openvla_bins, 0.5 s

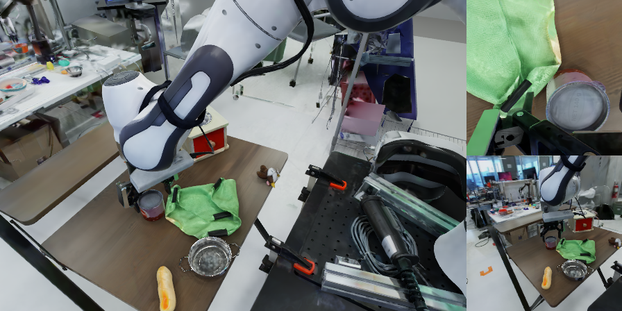R -209 121 747, 1 77 63, -74 44 -52, 88. Camera 630, 0 -76 -65

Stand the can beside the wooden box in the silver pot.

128 129 129 128 128 128 254
